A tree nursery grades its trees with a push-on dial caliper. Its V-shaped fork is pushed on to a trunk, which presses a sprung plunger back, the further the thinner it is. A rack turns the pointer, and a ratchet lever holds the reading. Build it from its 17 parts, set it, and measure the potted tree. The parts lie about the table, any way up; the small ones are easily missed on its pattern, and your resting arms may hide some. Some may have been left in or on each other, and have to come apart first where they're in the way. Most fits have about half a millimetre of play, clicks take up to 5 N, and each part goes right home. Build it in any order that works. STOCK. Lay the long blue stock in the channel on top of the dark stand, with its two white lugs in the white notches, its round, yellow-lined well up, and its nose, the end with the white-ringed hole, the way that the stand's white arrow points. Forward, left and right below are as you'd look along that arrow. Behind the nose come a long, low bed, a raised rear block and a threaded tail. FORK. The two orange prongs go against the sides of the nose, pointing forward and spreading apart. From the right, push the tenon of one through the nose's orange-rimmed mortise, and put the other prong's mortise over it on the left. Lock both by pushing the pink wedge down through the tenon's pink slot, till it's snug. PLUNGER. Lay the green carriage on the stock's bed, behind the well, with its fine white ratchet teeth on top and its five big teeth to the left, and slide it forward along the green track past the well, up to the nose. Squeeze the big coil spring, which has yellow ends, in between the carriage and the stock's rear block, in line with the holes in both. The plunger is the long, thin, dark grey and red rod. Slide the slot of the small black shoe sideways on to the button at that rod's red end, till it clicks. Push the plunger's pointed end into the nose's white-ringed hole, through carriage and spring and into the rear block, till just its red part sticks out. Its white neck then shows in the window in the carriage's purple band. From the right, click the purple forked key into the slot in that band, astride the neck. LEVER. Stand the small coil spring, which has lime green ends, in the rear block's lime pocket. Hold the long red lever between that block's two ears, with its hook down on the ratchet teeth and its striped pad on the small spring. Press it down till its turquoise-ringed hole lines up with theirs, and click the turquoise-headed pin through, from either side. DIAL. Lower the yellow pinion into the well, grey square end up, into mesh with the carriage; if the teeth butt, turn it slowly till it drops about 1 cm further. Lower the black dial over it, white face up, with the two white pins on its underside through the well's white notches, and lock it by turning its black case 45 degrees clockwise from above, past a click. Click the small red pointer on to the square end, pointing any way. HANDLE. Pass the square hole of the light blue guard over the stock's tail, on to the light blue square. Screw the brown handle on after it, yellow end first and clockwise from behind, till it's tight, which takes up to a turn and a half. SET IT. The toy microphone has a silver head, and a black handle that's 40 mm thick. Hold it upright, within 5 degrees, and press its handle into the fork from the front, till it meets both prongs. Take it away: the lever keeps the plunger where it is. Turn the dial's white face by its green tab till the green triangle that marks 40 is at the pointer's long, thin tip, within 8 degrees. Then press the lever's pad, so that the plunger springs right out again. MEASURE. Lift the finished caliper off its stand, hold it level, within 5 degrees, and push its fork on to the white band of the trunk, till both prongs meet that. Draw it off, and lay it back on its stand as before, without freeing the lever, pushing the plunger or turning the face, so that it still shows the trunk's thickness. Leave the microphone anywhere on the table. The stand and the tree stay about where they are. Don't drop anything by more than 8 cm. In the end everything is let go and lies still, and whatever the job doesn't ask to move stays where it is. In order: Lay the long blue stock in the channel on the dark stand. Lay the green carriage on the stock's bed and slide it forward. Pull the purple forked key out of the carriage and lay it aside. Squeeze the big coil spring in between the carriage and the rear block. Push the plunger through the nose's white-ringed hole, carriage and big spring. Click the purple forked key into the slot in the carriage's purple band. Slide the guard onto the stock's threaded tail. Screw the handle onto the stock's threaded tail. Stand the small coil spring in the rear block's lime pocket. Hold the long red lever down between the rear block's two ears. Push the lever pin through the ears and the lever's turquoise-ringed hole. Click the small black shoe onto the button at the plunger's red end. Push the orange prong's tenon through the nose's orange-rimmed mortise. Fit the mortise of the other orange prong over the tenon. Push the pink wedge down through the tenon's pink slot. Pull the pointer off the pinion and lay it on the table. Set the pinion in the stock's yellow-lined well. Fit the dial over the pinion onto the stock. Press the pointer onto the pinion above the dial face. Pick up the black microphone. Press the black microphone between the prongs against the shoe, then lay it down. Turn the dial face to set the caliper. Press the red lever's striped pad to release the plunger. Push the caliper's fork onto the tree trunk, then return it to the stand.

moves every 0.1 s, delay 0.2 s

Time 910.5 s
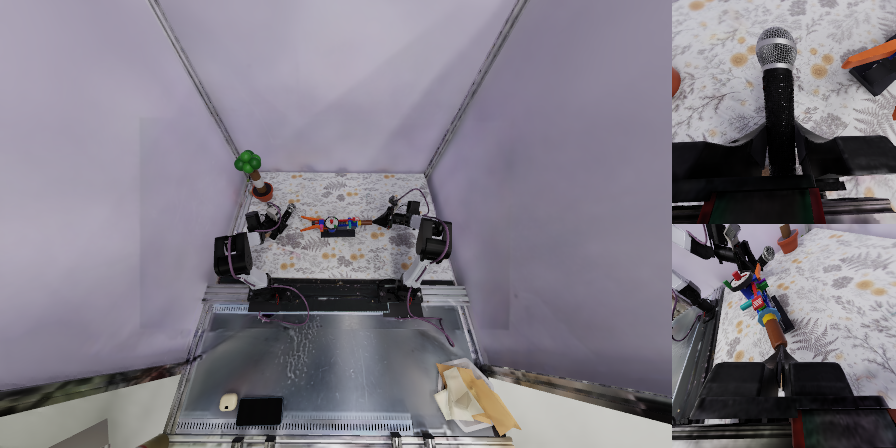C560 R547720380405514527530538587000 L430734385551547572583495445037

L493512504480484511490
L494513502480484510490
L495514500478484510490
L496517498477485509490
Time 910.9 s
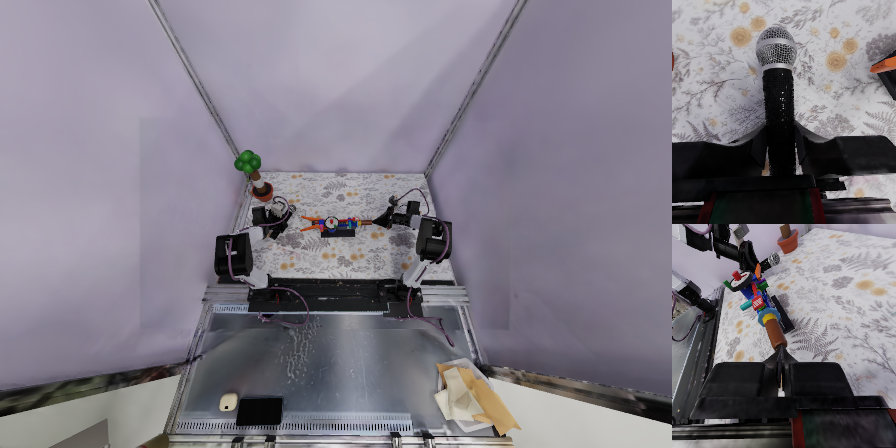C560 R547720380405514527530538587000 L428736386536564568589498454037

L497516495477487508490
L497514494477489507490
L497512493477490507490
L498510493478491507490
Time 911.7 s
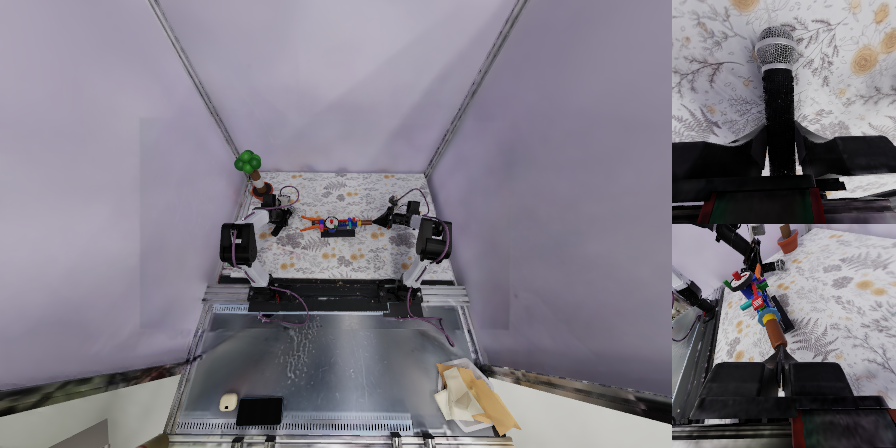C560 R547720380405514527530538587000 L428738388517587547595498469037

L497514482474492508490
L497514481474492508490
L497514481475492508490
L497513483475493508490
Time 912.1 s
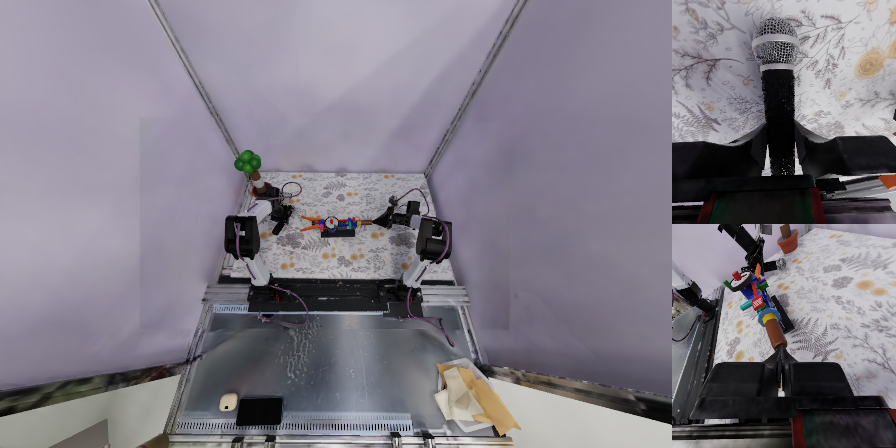C560 R547720380405514527530538587000 L428737389512594533596497473037

L497513483476493508490
L497512483477494508490
L498511485480495507490
L498510488483495507490
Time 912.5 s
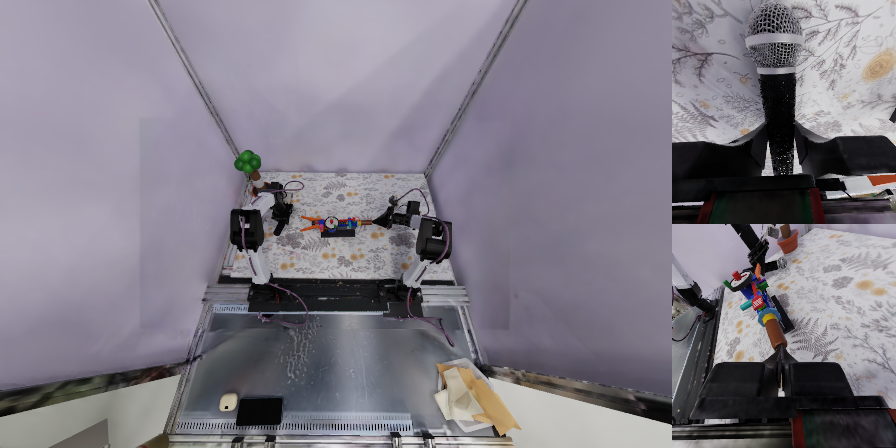C560 R547720380405514527530538587000 L428738389508598518597497478037

L498510491485496506490
L498510492487496506490
L499509491489497505490
L499509490491497505490
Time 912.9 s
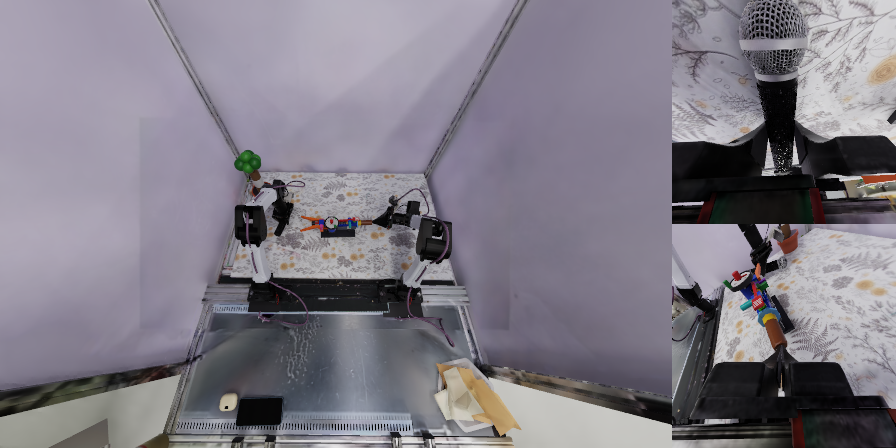C560 R547720380405514527530538587000 L428739389505600508598497480037

L499508490492498505490
L499508490492498504490
L499508490492498504490
L499508490493498504490
L499508490493498504490
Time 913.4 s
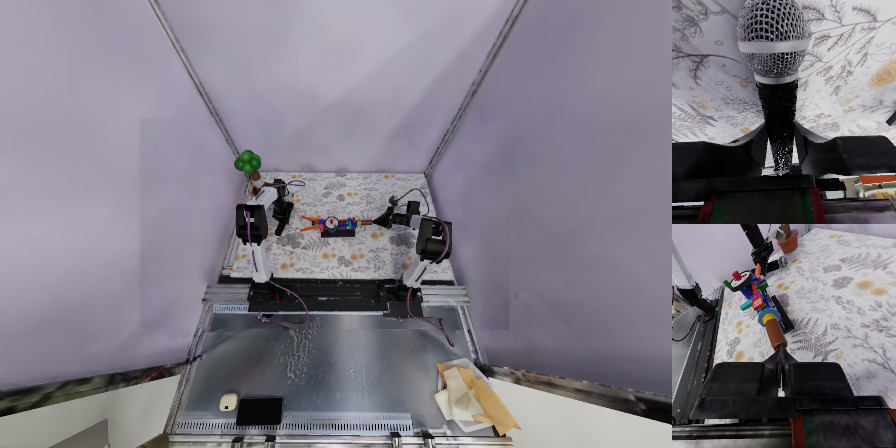C560 R547720380405514527530538587000 L428739390504600506598497481037

L499507491494499503490
L498504492496499502490
L498500494
L499498496
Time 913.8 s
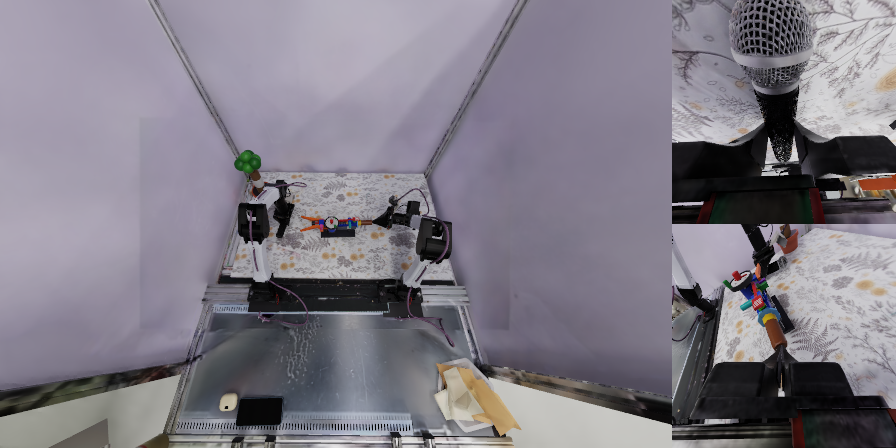C560 R547720380405514527530538587000 L428741388501600502598499482037

L500498498
hold
hold
hold
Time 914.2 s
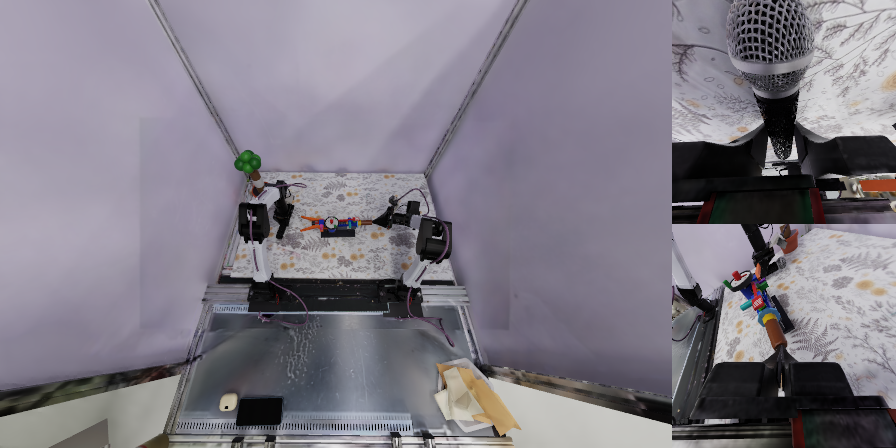C560 R547720380405514527530538587000 L428741387500600500599500483037

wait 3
L500491500502500499490
L499483500505500499490
L499477504508500498490
L500472511512500498490
L502469520520501496490
L503469524525502495490
L504469523529503494490
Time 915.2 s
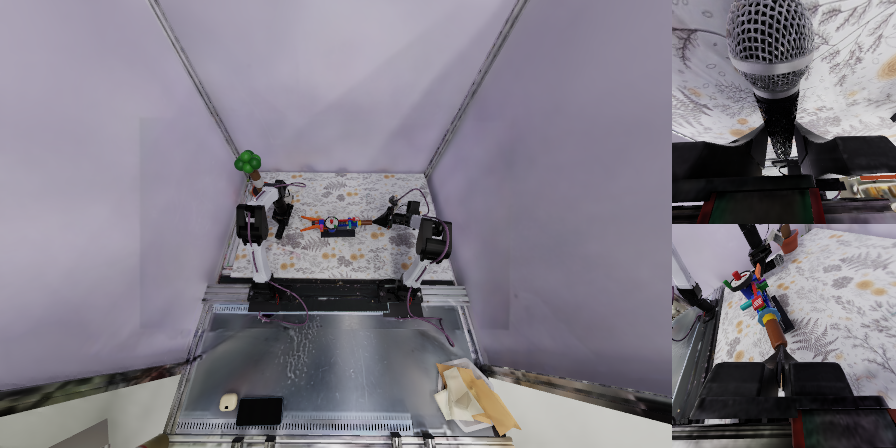C560 R547720380405514527530538587000 L427737386500600503599500483037

L505467528533504493490
L506466529536505492490
L506465531537505492490
L506464532538506492490
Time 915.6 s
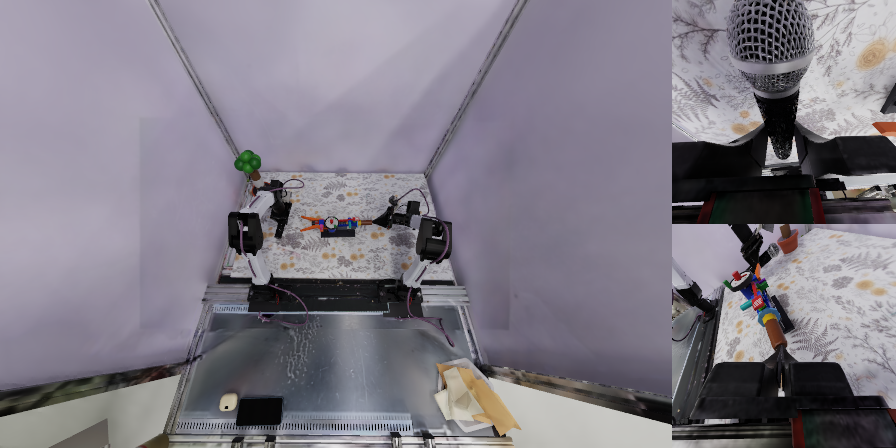C560 R547720380405514527530538587000 L428730385504598521598500482037

L506461535539506492490
L508461534540506492490
L509460534540506492490
L511460533541507491490
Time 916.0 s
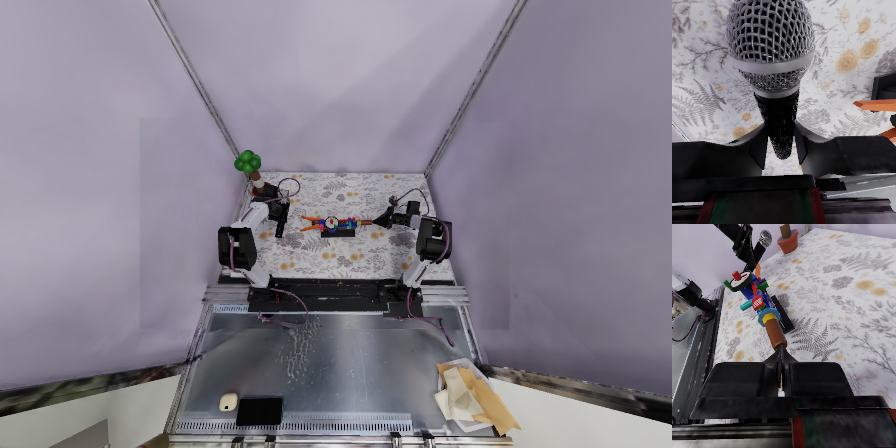C560 R547720380405514527530538587000 L429725384511589544598498480037

L511458533542507491490
L511457531543507491490
L511455530544507491490
L510454529541506492490
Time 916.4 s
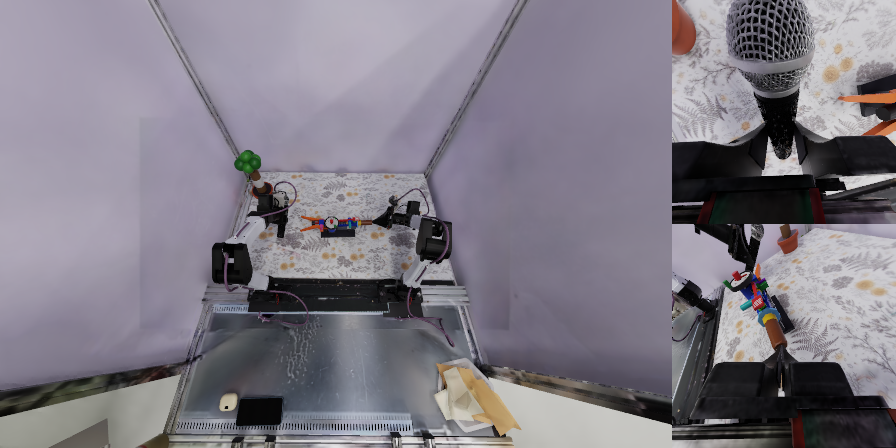C560 R547720380405514527530538587000 L431722384518575564597497476037

L509452529538506493490
L509451528535505494490
L508452526533505494490
L509453520535504493490
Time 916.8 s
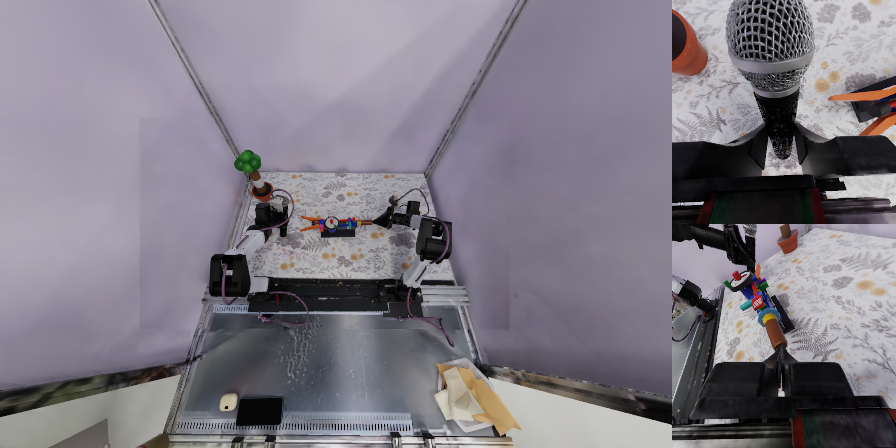C560 R547720380405514527530538587000 L433720385525557578596497472037

L509453516538505492490
L510456511539504491490
L511455510539503491490
L513452509536502493490
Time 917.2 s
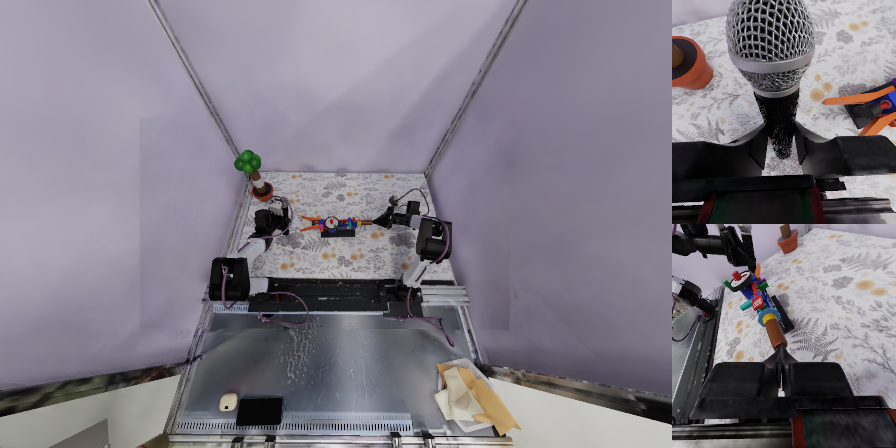C560 R547720380405514527530538587000 L435720385529541586595497469037

L516452507533501494490
L520453504531501494490
L522455502529500494490
L518462502526497494490
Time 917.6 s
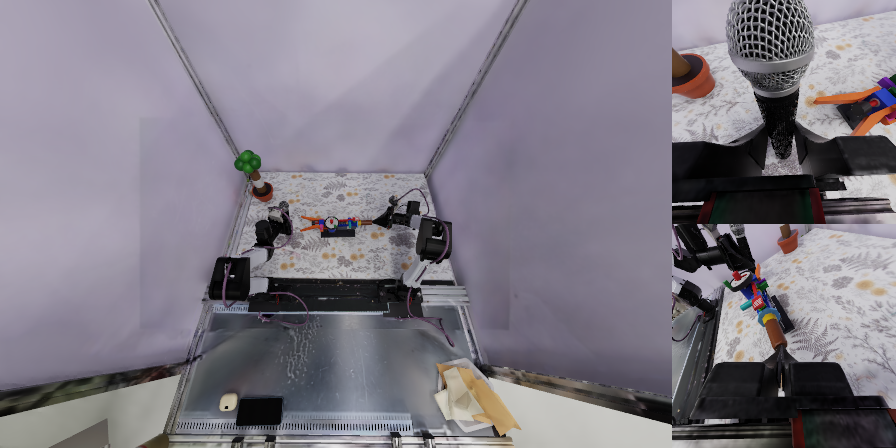C560 R547720380405514527530538587000 L438719382532524592595498468037

L515465502524495495490
L509469504520490495490
L504471505516486496490
L502470506514483496490
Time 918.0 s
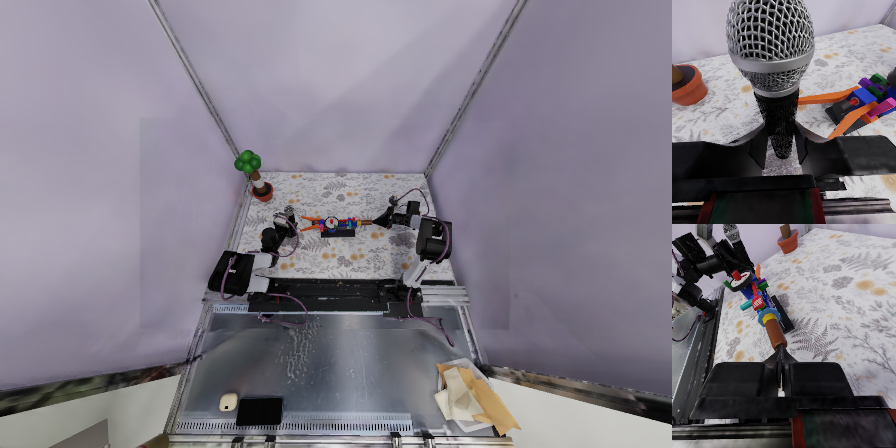C560 R547720380405514527530538587000 L445719379532514594594500467037

L501471506513481496490
L500471506513480495490
L500472507513480494490
L503472507512481494490
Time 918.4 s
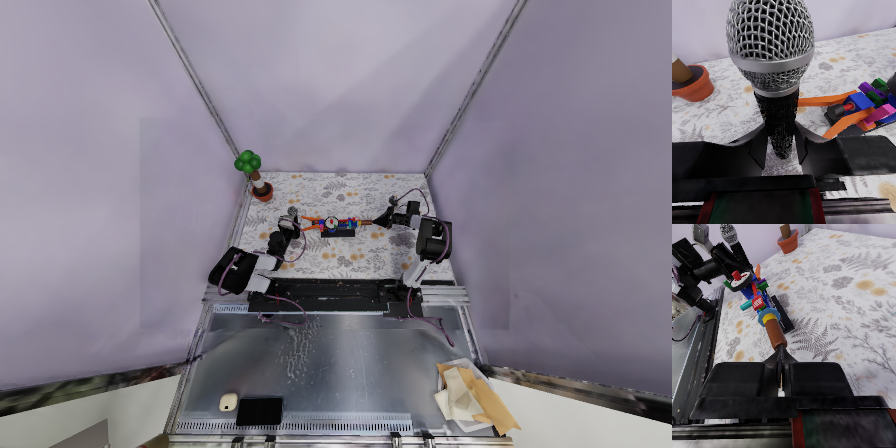C560 R547720380405514527530538587000 L448719378521512597598503478037

L509473507512483493490
L515473507511489493490
L520473509510495493490
L526474510509500493490
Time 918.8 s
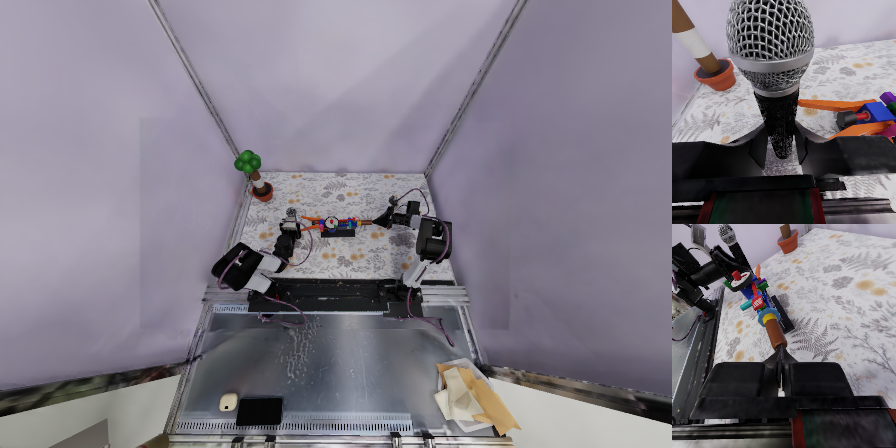C560 R547720380405514527530538587000 L445719377500509600600507500037

L530474511509503493490
L533475512509505492490
L537475512509507492490
L539475513509509492490
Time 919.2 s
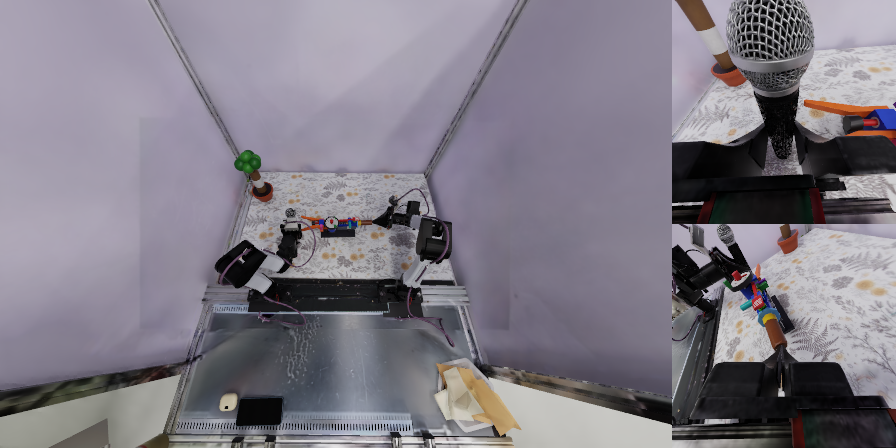C560 R547720380405514527530538587000 L444719376489508599599508511037

L539475513509511492490
L540475513509514491490
L541475513509515491490
L541475513509515491490
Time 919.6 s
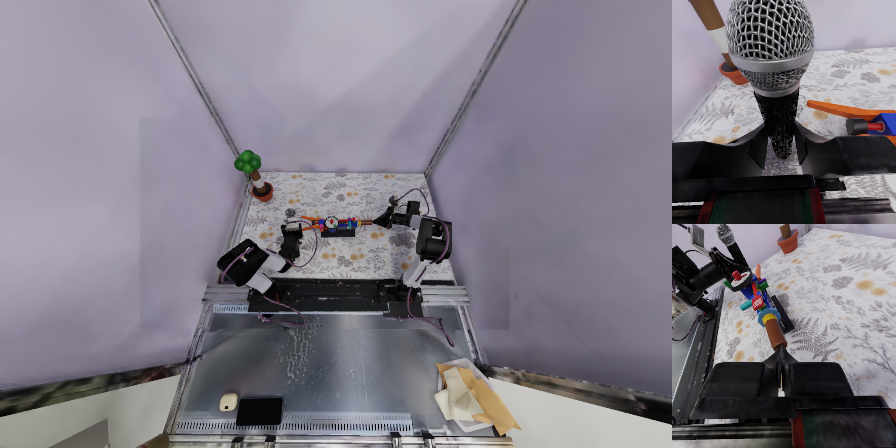C560 R547720380405514527530538587000 L444718376483507598598509516037

L541475513509515491490
L541475514509515491490
L541475514509515491490
L541475513509515491490
L541475513509515491490
L541475513509515491490
L541475513509515491490
L541475514509515491490
L541475514509515491490
L500500500500500500490
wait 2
L503496501
L503496502
L503496502
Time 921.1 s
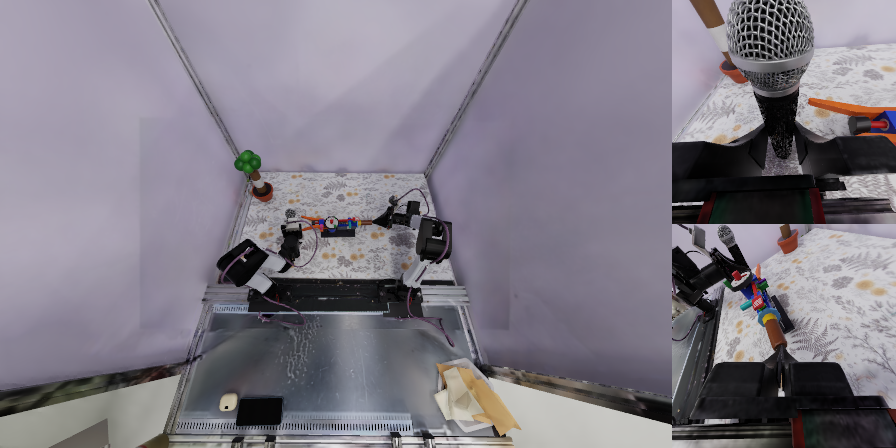C560 R547720380405514527530538587000 L443719376483508598598511516037

L502497501
L501499500500500500490
L500500500
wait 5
L500499503500501500490
L500498506499502501490
L501493510501503499490
L504488513502505498490
L505484515505507496490
L507479515507509495490
L507475515510510493490
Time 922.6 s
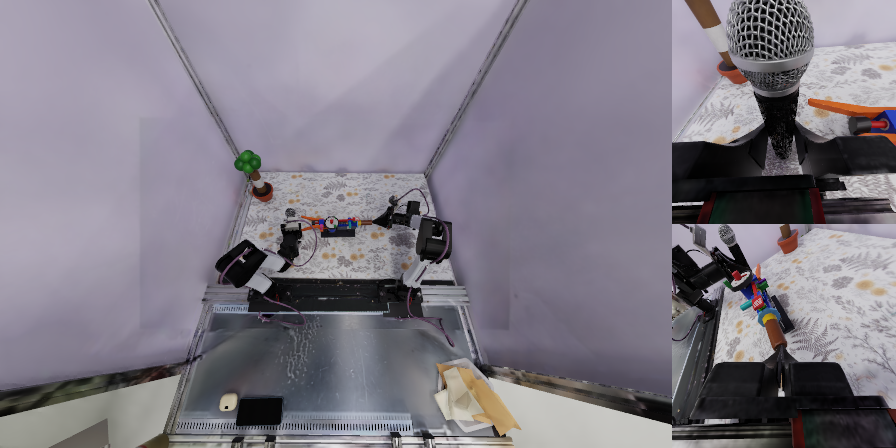C560 R547720380405514527530538587000 L443719376485509598598511514037

L508470514512510492490
L507468512513508491490
L505467511514507491490
L508469508513504491490
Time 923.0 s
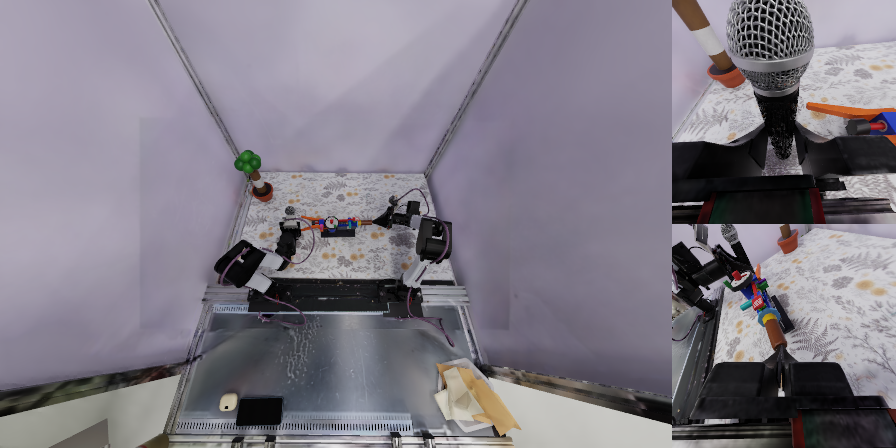C560 R547720380405514527530538587000 L443719379493510599599508506037

L511470507512502492490
L515474504511501493490
L519476504510501493490
L525476504510502493490
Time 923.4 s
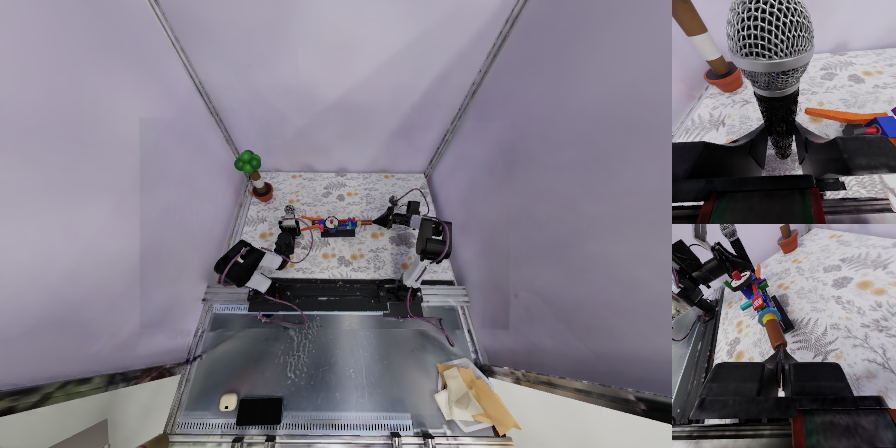C560 R547720380405514527530538587000 L444717380495507600600506504037

L531477504510504493490
L536477505509506493490
L542478506509509493490
L548478506508512493490
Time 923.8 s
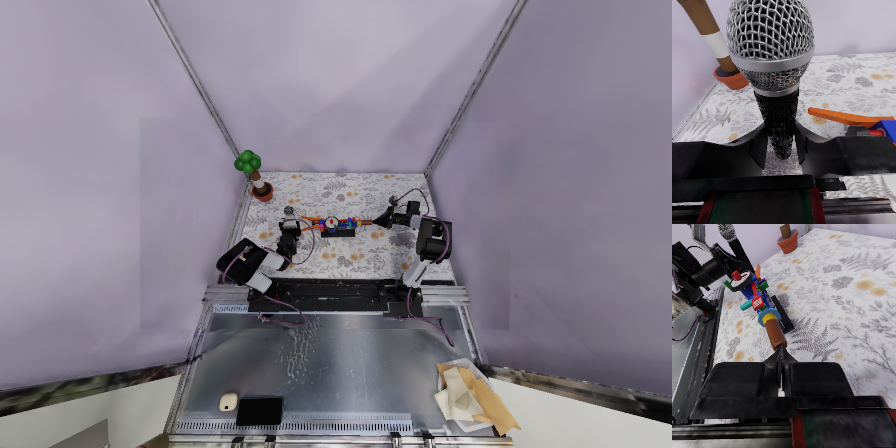C560 R547720380405514527530538587000 L443717379487505599599507512037

L552479507508514492490
L554479508508517491490
L558479508508520491490
L562480509508522491490
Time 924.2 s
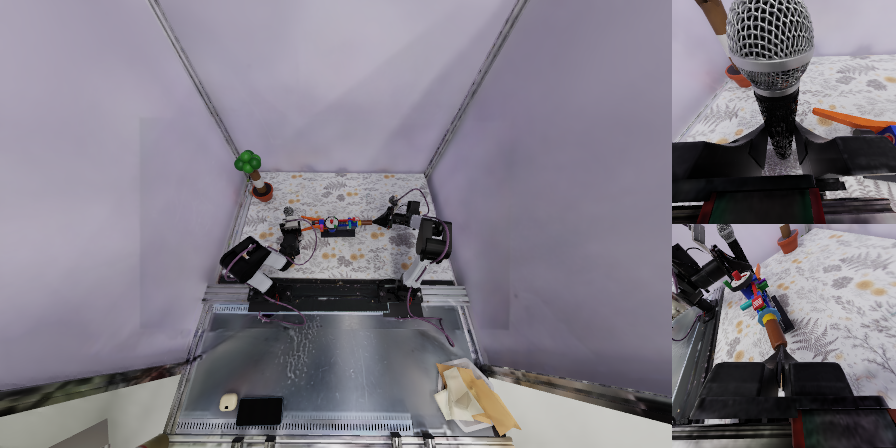C560 R547720380405514527530538587000 L441717378478504598597509521037

L565480509508523491490
L568481509508525490490
L571481510507527490490
L571481510507528490490
